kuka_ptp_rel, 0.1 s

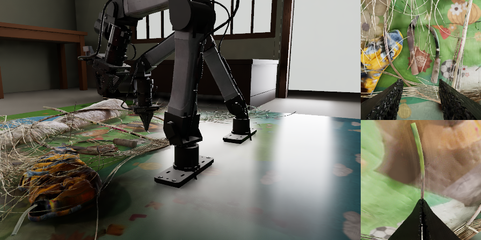R joints 19 118 84 -57 0 58, 352 -87 22, -3 -1 -100, -63 -77 2, 3. L joints -12 82 78 -65 -6 -16, 312 164 196, 36 3 -93, 8 -100 0, 52. Camera -342 826 277, 50 -85 -19, -86 -51 0

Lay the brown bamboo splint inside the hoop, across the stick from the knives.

R: GRIP(0.0)
L: GRIP(53.1)
